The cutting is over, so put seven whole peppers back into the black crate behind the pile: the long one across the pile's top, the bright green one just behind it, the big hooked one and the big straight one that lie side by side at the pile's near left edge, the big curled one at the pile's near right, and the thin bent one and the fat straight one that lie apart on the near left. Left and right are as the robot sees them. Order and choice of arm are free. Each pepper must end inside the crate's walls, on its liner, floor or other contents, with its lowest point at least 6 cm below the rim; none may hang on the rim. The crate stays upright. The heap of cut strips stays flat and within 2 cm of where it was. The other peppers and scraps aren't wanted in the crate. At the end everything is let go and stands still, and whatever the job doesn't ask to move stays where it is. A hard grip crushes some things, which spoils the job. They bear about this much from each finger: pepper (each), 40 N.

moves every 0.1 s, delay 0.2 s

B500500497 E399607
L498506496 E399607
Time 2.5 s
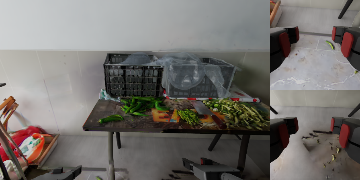C524 R592693394497565576600501503106e607639244 L385714392496567574600502504106e386640241 E496529

L498506495 E443563
L500504497 E487515
L500503498
hold
R501500500e501500500
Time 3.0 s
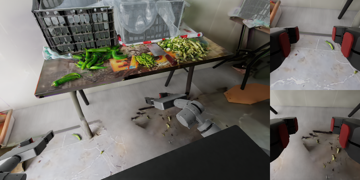C545 R537687415472565570593501536106e601633279 L342708345471567568593502537106e393635203 E480546

R504502499e505499501
R509505498498500501500e510499501
R515507498497501501500e515498502
R519508498497501501500e520497502
R523510496497501502500e525495501
R527511494496501502500e530493501
R531510493495501502500e533491502
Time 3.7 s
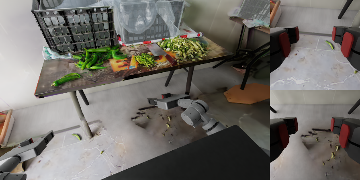C545 R544691414471568567594505535106e609631280 L342708345471568568593502537106e393635203 E480546

R534509493495501502500e536488503
R536508491494502502500e539485502
R538506489494502503500e542481502
R540503487494502503500e544477501
R541500486493503503500e544473502
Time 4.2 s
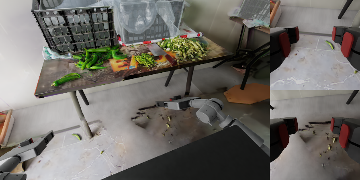C545 R562695410469573561594513532106e628624281 L342708345471568568593502537106e393635203 E480546

R540496485492503503500e543468503
R540493483492503503500e543463502
R539489481492503503500e542458501
R537486479492503503500e540454501
R534482477491504503500e537449501
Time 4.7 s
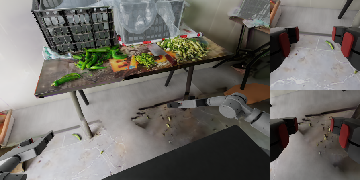C545 R583693401468579552595522524106e650607282 L342708345471568568593502537106e393635203 E480546

R530479475490504503500e533445503
R527476475490504502500e528441503
R524474474490505502500e524438502
R520472472490506502500e518436501
R515471471490506502500e513434501
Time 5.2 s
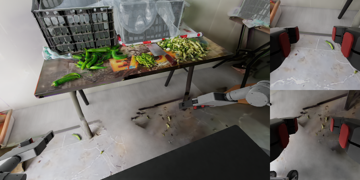C545 R598681389468585541595530512106e665578283 L342708345471568568593502537106e393635203 E480546

R511470470490506502500e506433502
R507470470490506501500e500433503
R503471469490507500500e494434505
R502468473490509500500e489438502
R496474469489507500500e484441505
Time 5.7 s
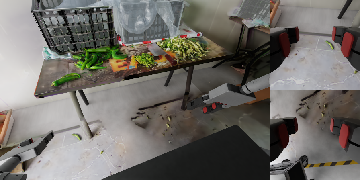C545 R602666373469591528594534495106e668545285 L342708345471568568593502537106e393635203 E480546

R494477468490508500500e478442504
R492477471491509499500e473444503
R490478472491509499500e470448504
R488480474491509499500e467452504
R488484474492509498500e464457504
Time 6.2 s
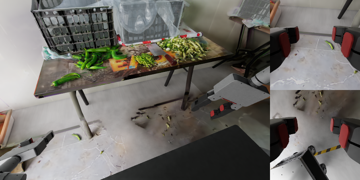C545 R599653358473595516592531476106e657516287 L342708345471568568593502537106e393635203 E480546

R488487474492509498500e463461503
R487488477493509498500e463466502
R488491478494509497500e463470502
R488493480495509497500e464474501
R489495482495508498500e466479501
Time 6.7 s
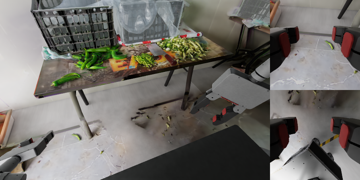C545 R592646345478597507587523457106e639496289 L342708345471568568593502537106e393635203 E480546

R490496485496507498500e469482501
R492497486497507498500e471485500
R493498488497506498500e475488500
R494499491498505498500e479491501
R495500493498504498500e483493501
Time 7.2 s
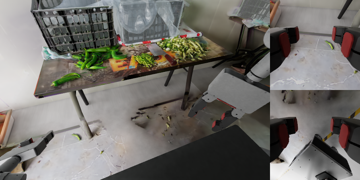C545 R587644337482598503581517444106e624487289 L342708345471568568593502537106e393635203 E480546

R496500495499503499500e488496501
R498500496e493497500
Re497499500
hold
hold
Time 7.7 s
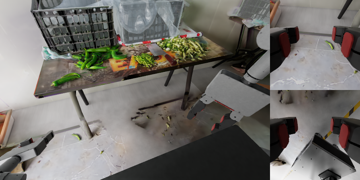C545 R585644335484599502579514441106e618484289 L342708345471568568593502537106e393634203 E480546

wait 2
R500493500e500493502 L500493500e500493500
R500486500e500486502 L500486500e500486500
R500482500e500483501 L500481500e500483500
R500482500e499483501 L500482501e500483500
R500483500e499483501 L500483500e500483500
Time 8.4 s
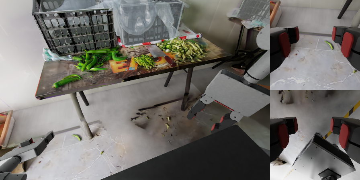C545 R585643334484599502579514441106e617482288 L341707345472568568593502537106e392633203 E480546

R500483500e500483501 L500482500e500482500
R500482500e500483501 L500482500e500482500
R500482500e500482501 L500482500e500482500
R500482499e500483501 L500482500e500482500
R500482499e500483500 L500482500e500483500
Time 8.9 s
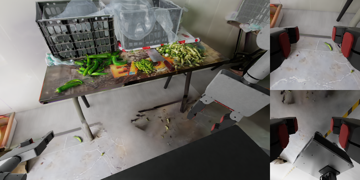C545 R584643335484599502579514440106e616484289 L341708347472568568593502536106e391634205 E480546

R500482500e500483501 L500481500e500483500
R500482500e500483501 L500482500e500483500
R500482500e499483501 L500482500e500482500
R500483500e499483502 L500482500e500482500
R500482500e500483501 L500482500e500482500
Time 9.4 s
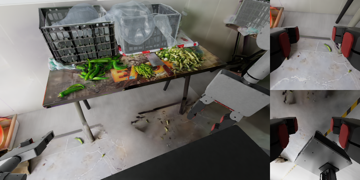C546 R586645335484599502579514441106e618485289 L342709345471568568593502537106e393635203 E480546

R500482500e500483501 L500482500e500483500
R500482500e500483501 L500482500e500483500
R501482500e500483501 L500482500e500482500
R500482500e500483501 L500482500e500482500
R500482500e499483501 L500483500e500483500
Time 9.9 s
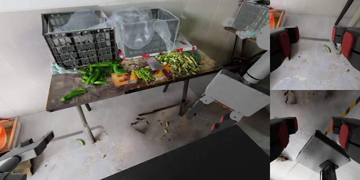C545 R585644335484599502579514441106e617484290 L342709345471568568593502537106e393635204 E480546

R500483500e499483501 L500483500e500483500
R500483500e500483501 L500482500e500482500
R500482500e500483501 L500482500e500482500
R500482499e500482501 L500482500e500482500
R500482499e500483501 L500482500e499482500
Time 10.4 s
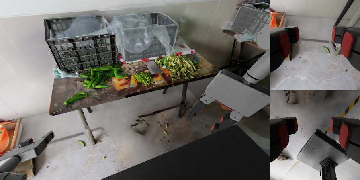C545 R589643337484599502580514442106e622483292 L346707343470568567592502538106e398633202 E480546

R500482500e500483501 L500482500e499483500
R500482500e500483501 L500482500e500483500
R500482500e500483501 L500482500e500483500
R500482500e500483501 L500482500e500483500
R500483500e499483501 L500483500e500483500
